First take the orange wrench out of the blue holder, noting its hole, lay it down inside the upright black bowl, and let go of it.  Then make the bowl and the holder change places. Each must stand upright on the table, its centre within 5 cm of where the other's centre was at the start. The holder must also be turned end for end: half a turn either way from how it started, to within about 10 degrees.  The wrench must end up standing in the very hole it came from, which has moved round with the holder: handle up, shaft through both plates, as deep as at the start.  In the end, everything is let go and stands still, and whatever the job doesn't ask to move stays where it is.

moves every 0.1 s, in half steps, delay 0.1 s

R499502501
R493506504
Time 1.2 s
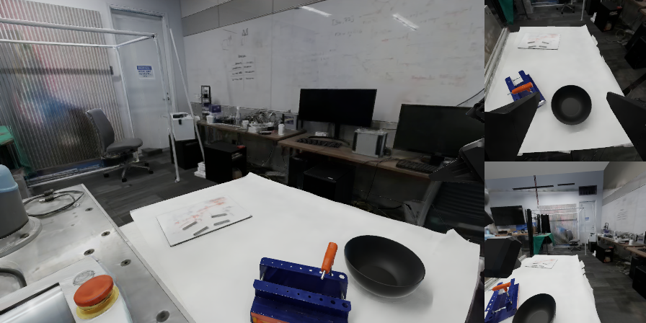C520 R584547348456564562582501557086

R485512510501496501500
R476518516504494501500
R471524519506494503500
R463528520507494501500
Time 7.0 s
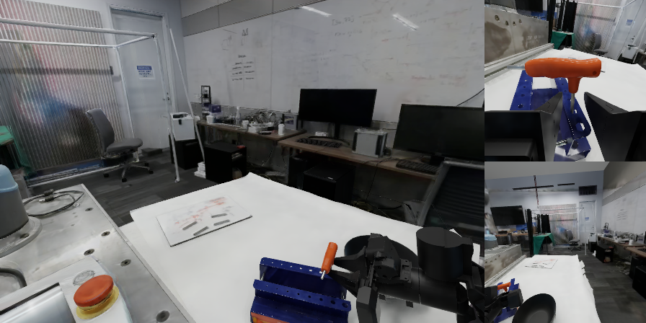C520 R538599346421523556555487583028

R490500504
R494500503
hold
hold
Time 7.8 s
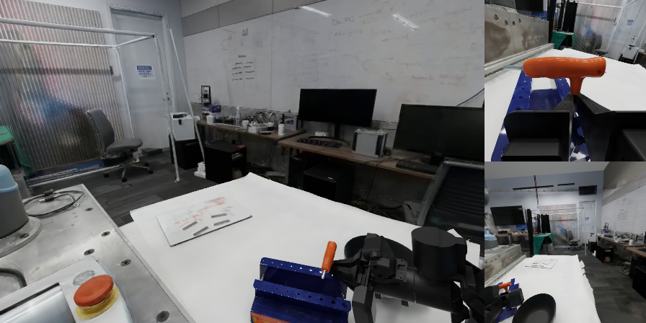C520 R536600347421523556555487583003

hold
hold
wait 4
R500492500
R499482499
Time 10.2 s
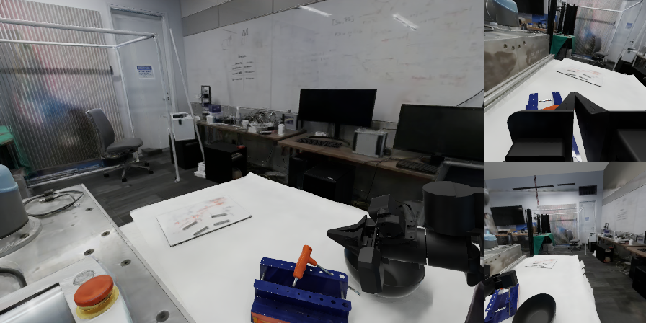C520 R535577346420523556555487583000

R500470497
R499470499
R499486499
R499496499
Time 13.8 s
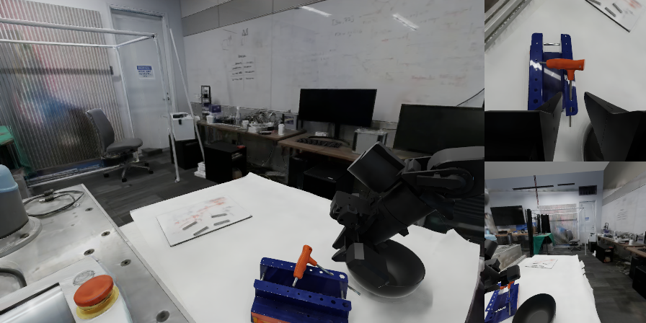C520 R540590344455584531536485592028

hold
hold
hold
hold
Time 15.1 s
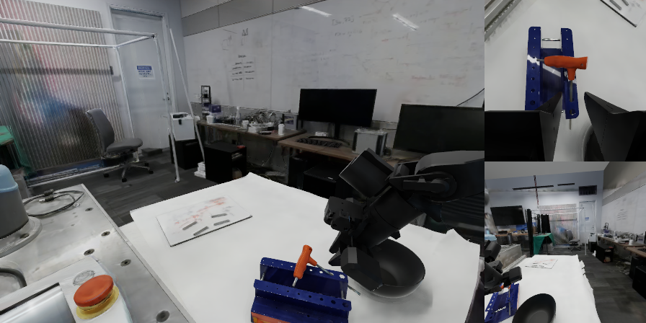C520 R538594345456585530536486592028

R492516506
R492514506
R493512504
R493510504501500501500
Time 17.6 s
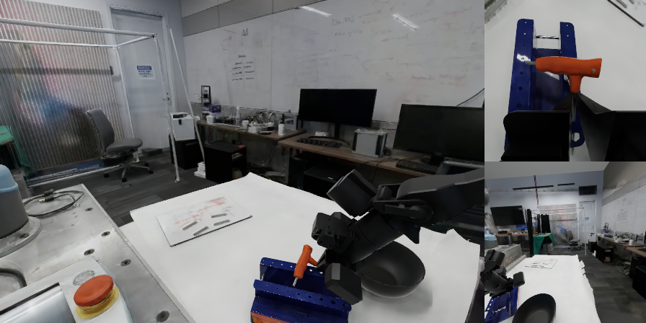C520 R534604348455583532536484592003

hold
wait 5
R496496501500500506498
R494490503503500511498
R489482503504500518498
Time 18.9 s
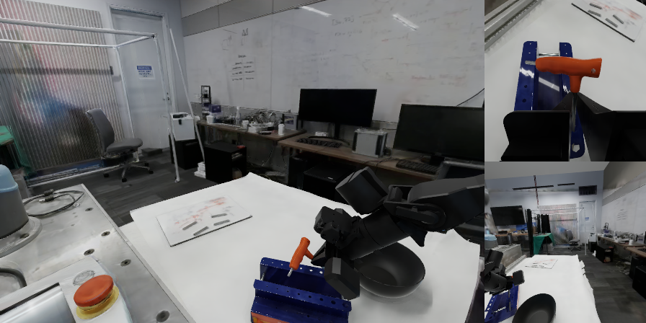C520 R530599349442574535538486591003

R483472506504500513498
R489482503503500508498
R489482503501500507498
R486478503501500507498
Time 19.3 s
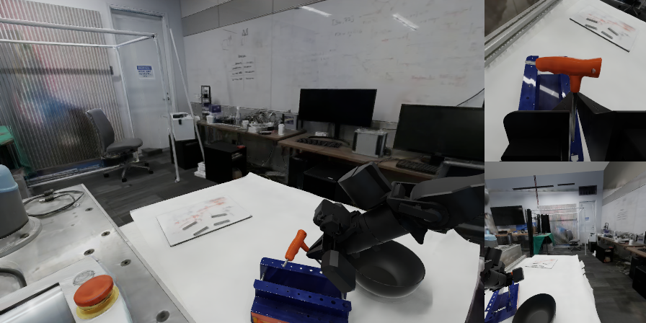C520 R528595350438569537539486591003

R483472506501500507498
R489482500
R489482503501500504498
R486482503
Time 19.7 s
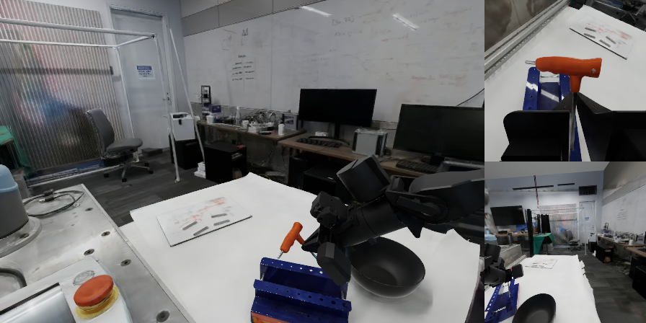C520 R525591350435567537539487591003

R483476503501500504498
R487482502
R489480503
R489474503
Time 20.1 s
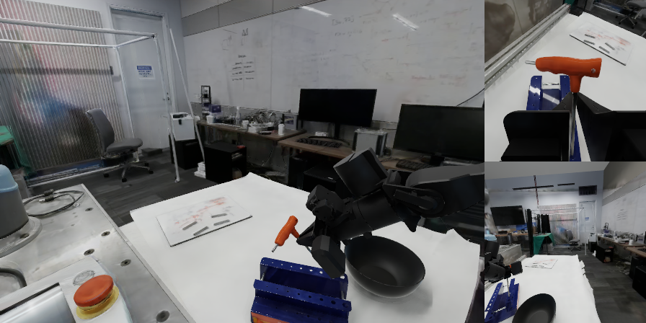C520 R522586351434565537539487591003

R489472503
R489478503499500501498
R490478502
R493474501
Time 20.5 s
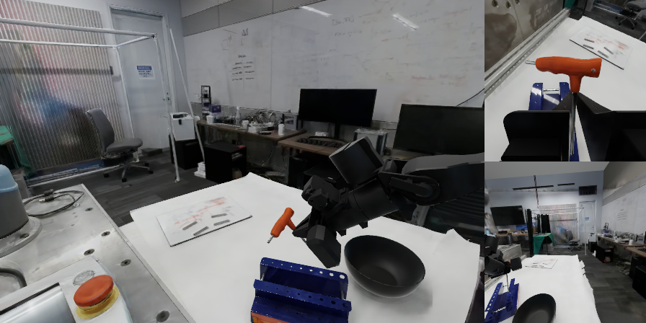C520 R520582351434565537539488591003

R497482500
R500494500
hold
hold
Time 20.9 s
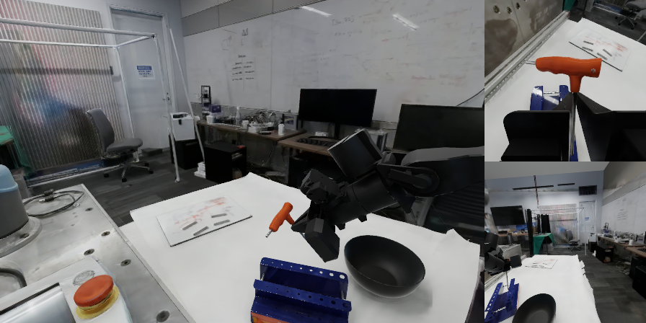C520 R519579352434565537539488591003

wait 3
R501500501499502501498
R504502501497504503498
R509506506492508503498
R511506506487512504498
R516508507482516504498
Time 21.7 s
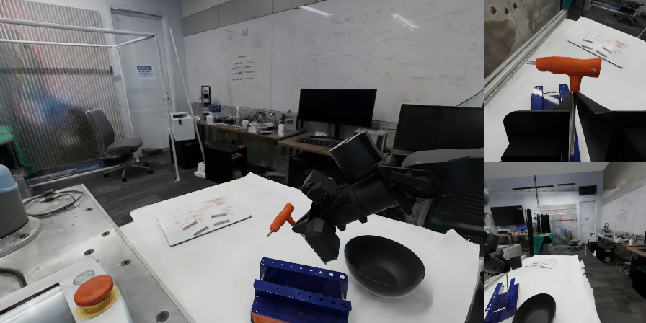C520 R521580353434565538544493589003

R520514508477518506498
R523514511476522507498
R527512512472526509498
R528516511469530509498
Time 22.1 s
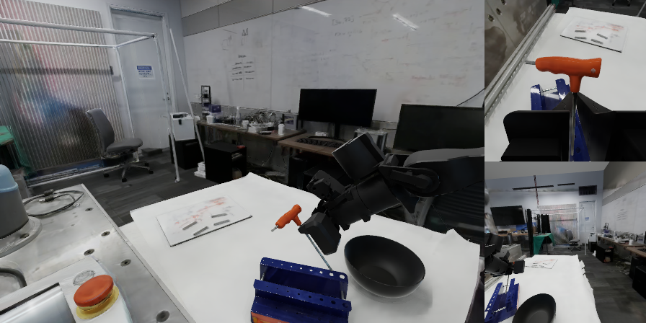C520 R525583355437569537558509581003

R531518511466532512498
R536522512463536512498
R538520512463538512498
R538520509461540512498
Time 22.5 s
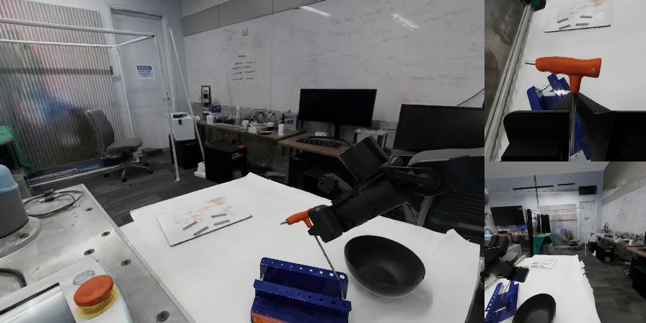C520 R531586357441573535572529563003

R543522511461544512498
R541522509459546513498
R543522508459546513498
R543522508456548513498
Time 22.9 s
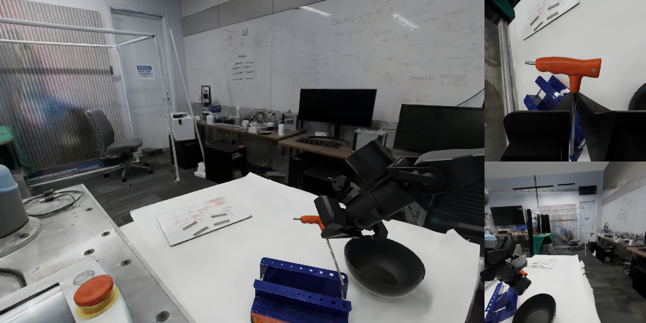C520 R540591359446578532584549522003

R545522508456550513498
R545520505459552513498
R544522501461550512498
R542522502459552513498
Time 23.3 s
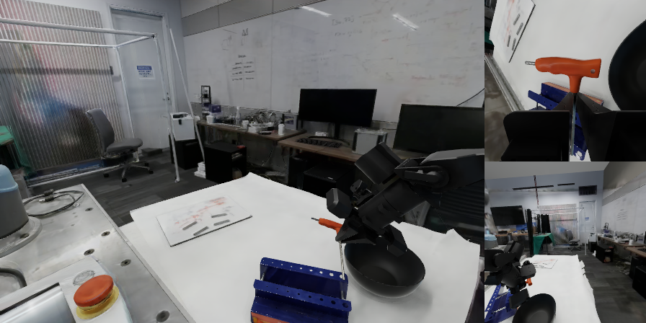C520 R549595361451582528580556477003

R542518502461552512498
R542518500461552512498
R540516500465550510498
R538516498465550510498
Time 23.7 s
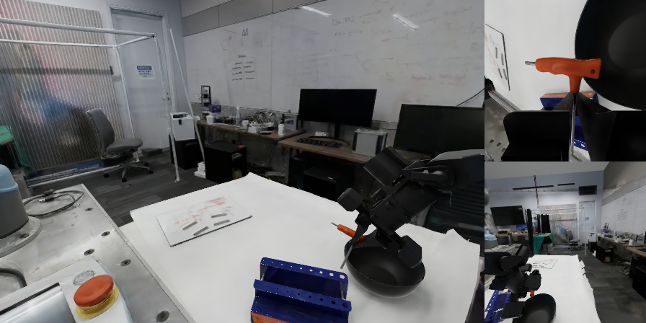C520 R557598361454585524563550441003

R538518498466548509498
R534514497469546509498
R531512497472542509498
R530512495473540507498
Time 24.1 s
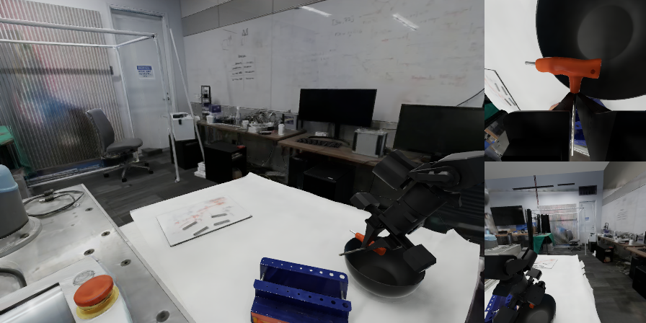C520 R565602361457588519533535412003

R527510495476536507498
R524508495479532504498
R520506494482528504498
R517504497484526504498
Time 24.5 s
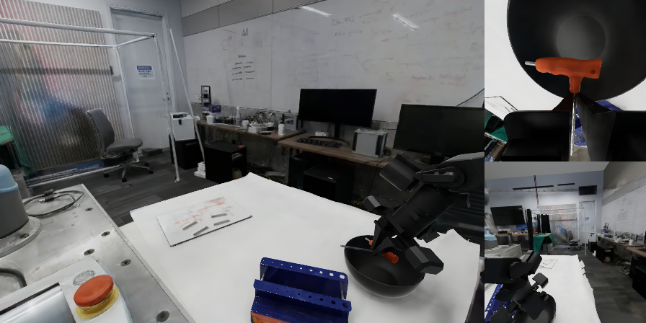C520 R571604360458589516510522403003

R514506497489520503498
R510504498492514503498
R506500500496508501498
hold
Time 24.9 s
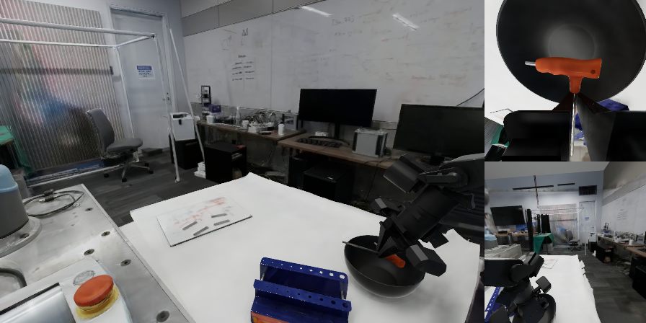C520 R573604360458590515499516401003

hold
hold
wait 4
R500510500
R499518501500498497498
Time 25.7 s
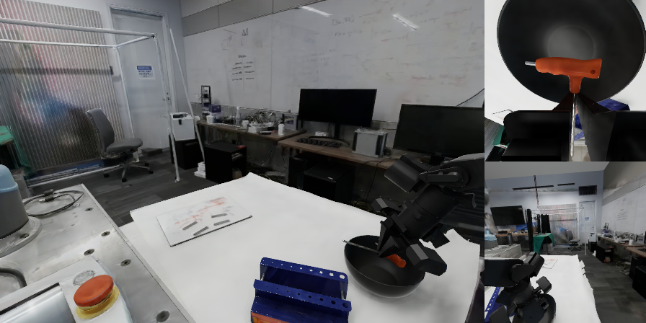C520 R573604360458590515498516401003

R497526500
R499530501
R499532501497500497498
R497530500
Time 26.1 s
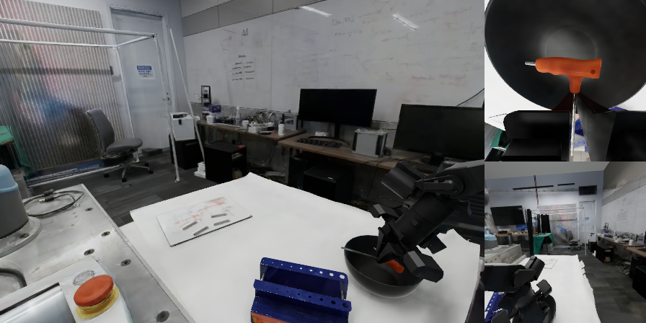C520 R573609360460590514499515401003

R497528500
R499530501500500497498
R500526500
R500516500
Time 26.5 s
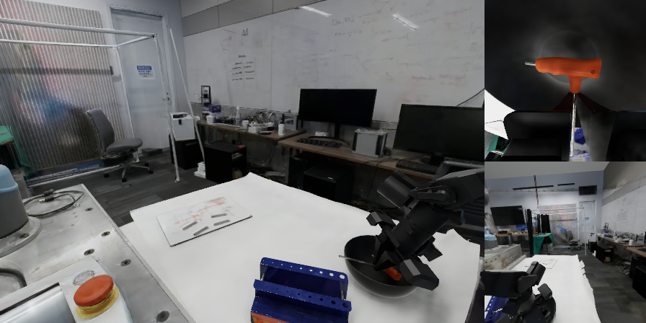C520 R572615360461591513500514401003

R499508499
R500506497
R500504497
R499502499500500500522
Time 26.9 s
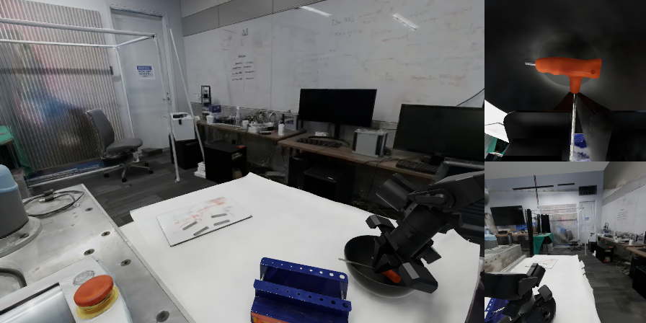C520 R572616360462591514500515401003

R499502499500500500522
R500502500500500500518
hold
hold
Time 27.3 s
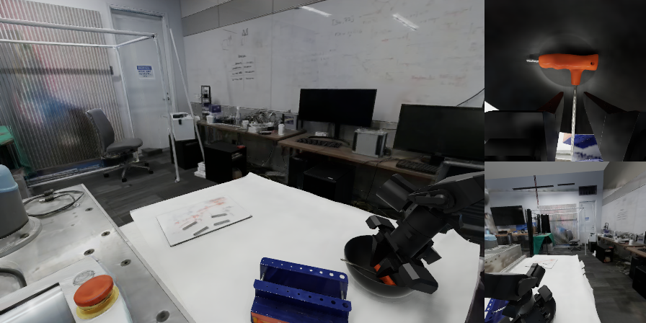C520 R572617360461591514500515401024

hold
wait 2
R506490497
R510480496
R510472496500500500511
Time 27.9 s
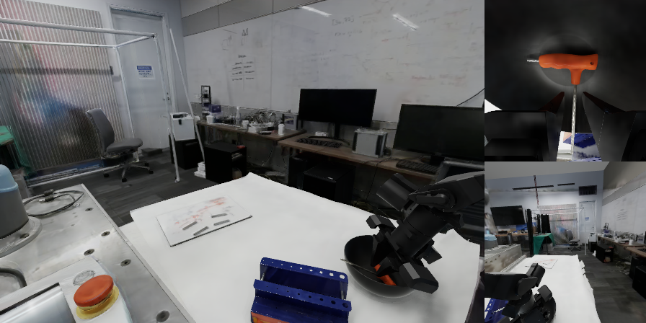C520 R573615360462591514499515401023

R508472494500500500511
R507468496500500500505
R508470497
R508470497
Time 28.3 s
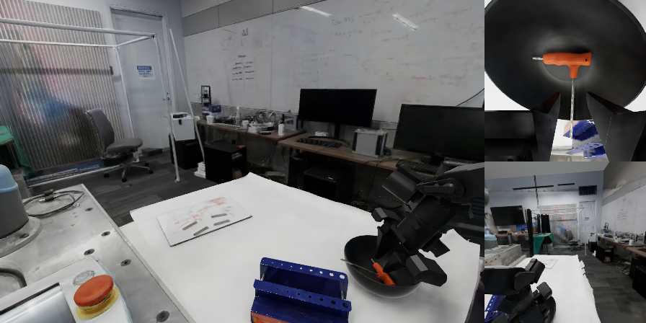C520 R575610359462591514499514401033

R504480499
R504480499
R504472499
R504474499
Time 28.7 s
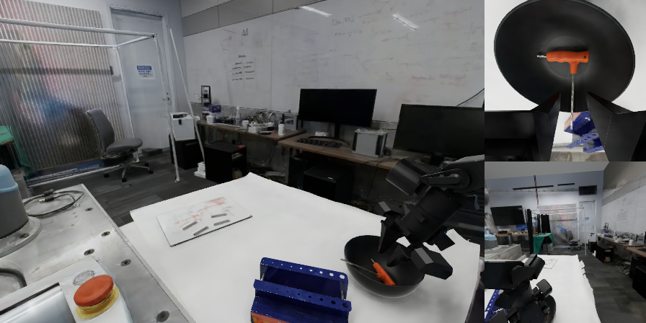C520 R576604358462591514499514401033

R501486499
R500496500
hold
hold
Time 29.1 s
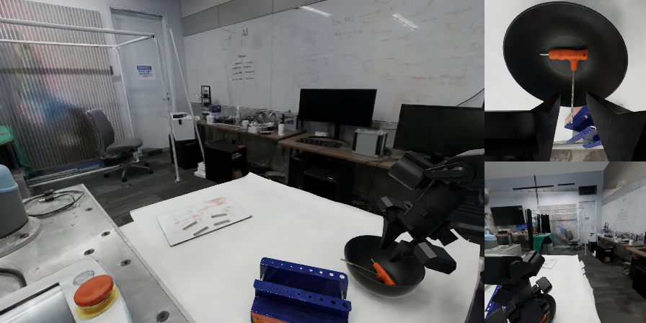C520 R576603358462591514499514401033

hold
R500500500500498500500
R501498501504492499500
R508500500507488496500
R513500501508482494500
R516500501511478491500
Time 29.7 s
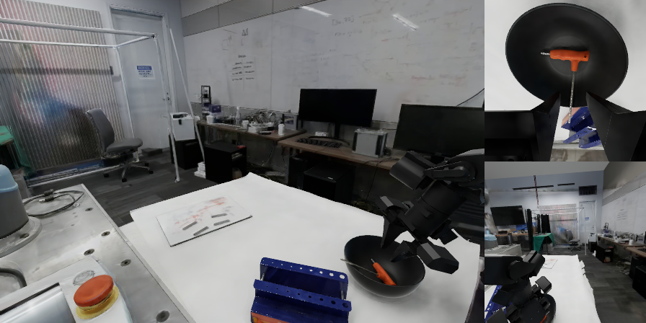C520 R577603358462591514505517402033

R520500503514472491500
R523500503517468488500
R524502501517464488500
R525500503520462486500
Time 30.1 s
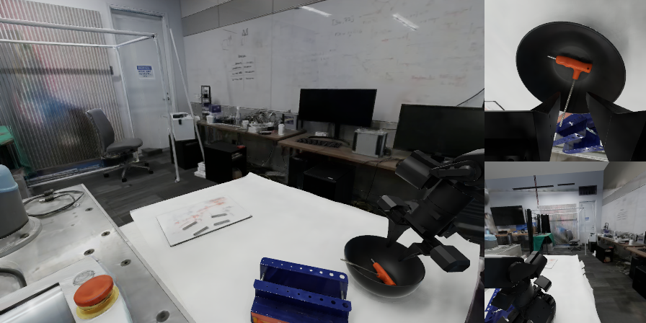C520 R581602359465592516530527408033

R527500501518460484500
R528500502518458484500
R530500501520456483500
R530500501520454483500
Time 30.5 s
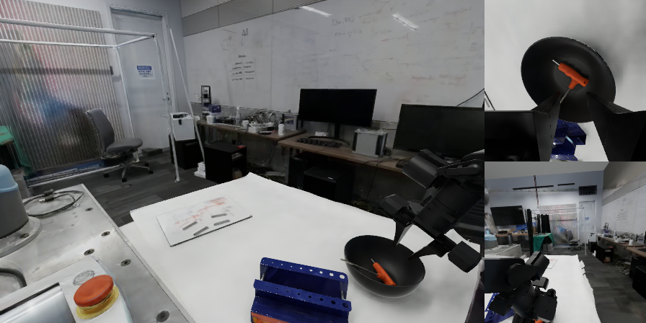C520 R586602359469593518554533423033

R530500498518456481500
R528498500517456483500
R528502500517458483500
R527500501515458484500
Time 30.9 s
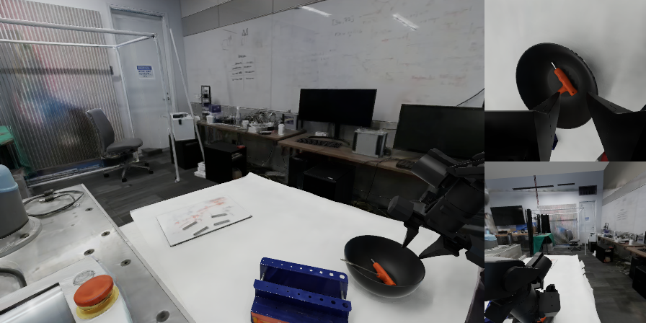C520 R592602359473594521581534451033

R528502500514462483500
R523500500511466486500
R518500498510470487500
R518500498508474489500
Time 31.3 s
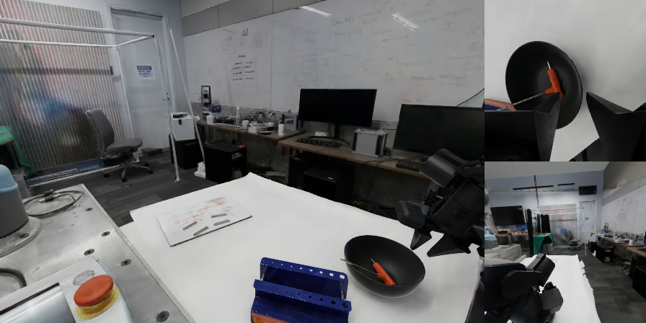C520 R596602359476595522592529473033

R516500498507478490500
R513500498504484493500
R508500500504492496500
hold
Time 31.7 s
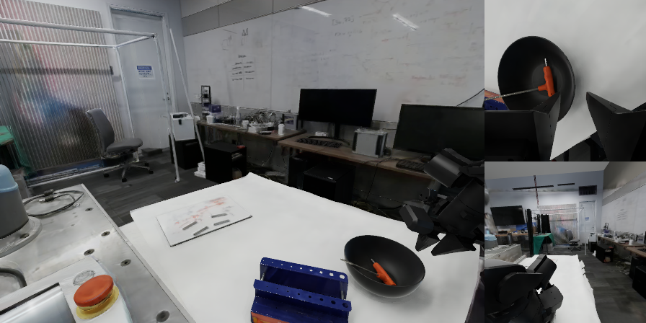C520 R599602358478595523596525488033

hold
hold
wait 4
R497510503
R494522506
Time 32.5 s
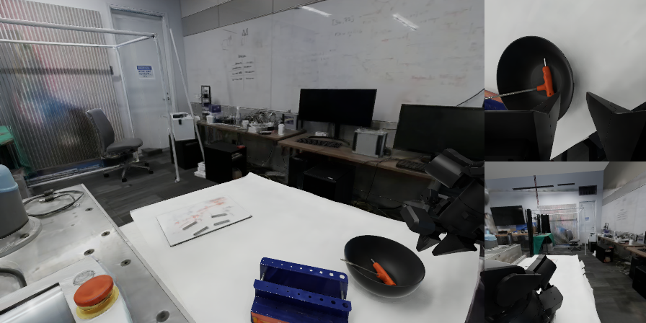C520 R599603359478595524596525489033

R496520507
R496522507
R494524506
R493526507
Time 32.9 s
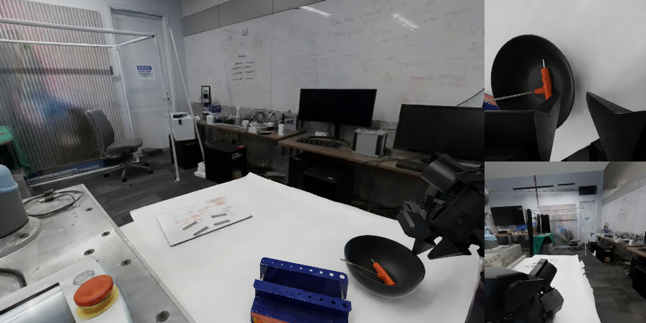C520 R598607360478595524596525489033

R496522507
R496520504
R496518504
R496516504
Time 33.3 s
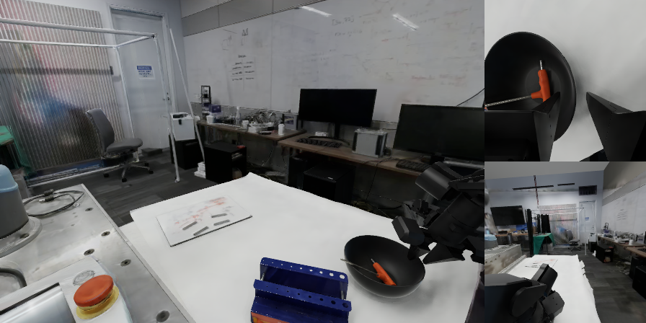C520 R597611361478595524596525489033

R499512501
R500504500
hold
R499500501501500499467
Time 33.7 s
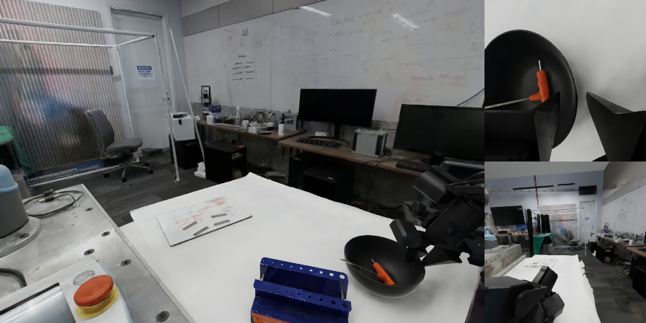C520 R596613361478595524596525489033

R500502500501500499467
R500502500500500500481
hold
hold
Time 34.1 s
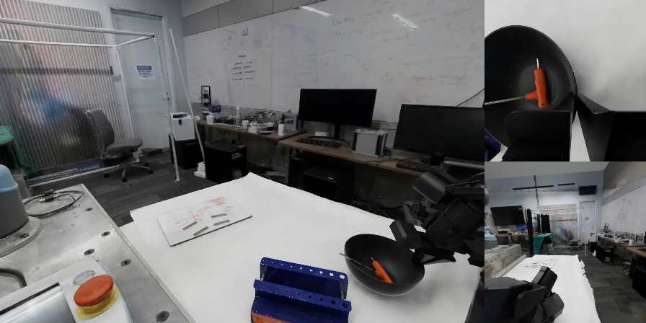C520 R597613361479595524596524489002

hold
R500492500
R500484500
R500476500
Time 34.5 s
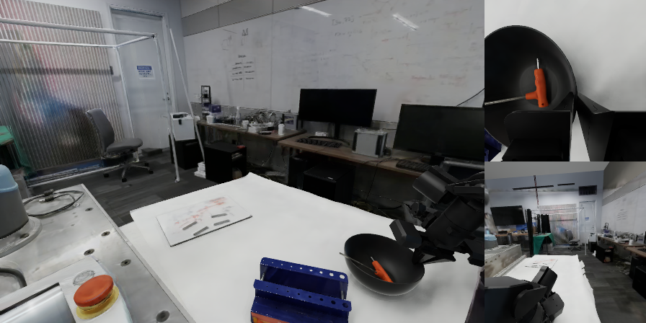C520 R597612361479595524596524489002

R500470500
R500474500
R500480500
R499482501
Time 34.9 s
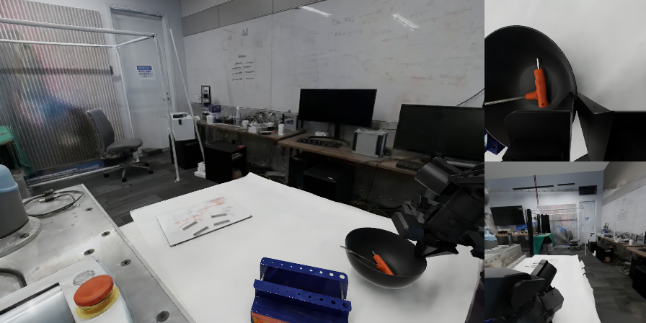C520 R597607361479595524596524489002

R501488501
R500494500
hold
hold
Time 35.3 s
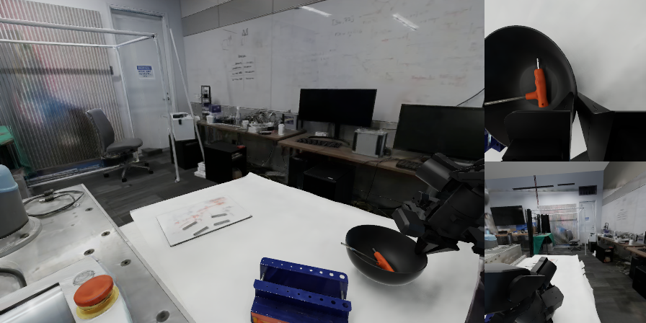C520 R597606361479595524596524489002

hold
R496498504
R486494514500504500499
R471490527499508499499
R455488537499510499499
R440488545497512500499
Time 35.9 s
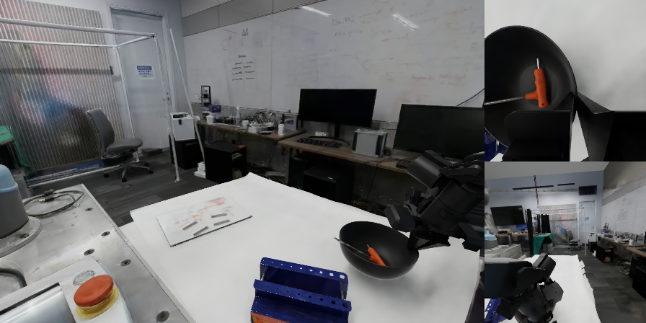C520 R592604365480595524596524485002

R430490549500516500499
R419494549500518500499
R411496545499520501499
R406498539499520501499
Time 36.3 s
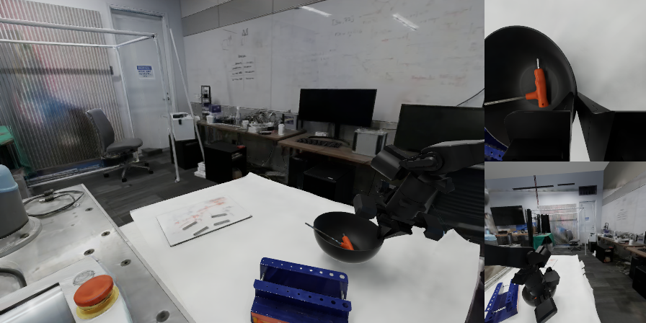C520 R575603375484595526594523473002

R406502531501520501499
R408508525501518501499
R415510515501516501499
R427510509501516501499
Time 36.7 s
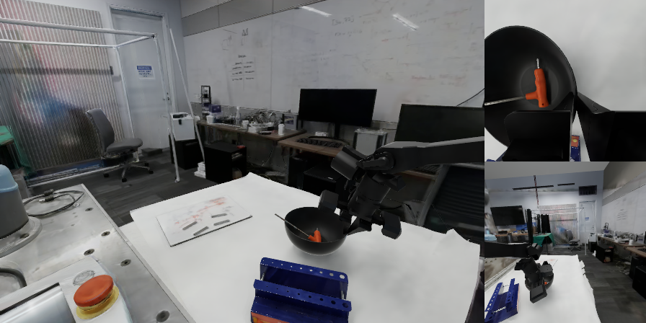C520 R559605380487595528590524463002

R438510504501514501499
R453510502501510501499
R475508500
R490502502
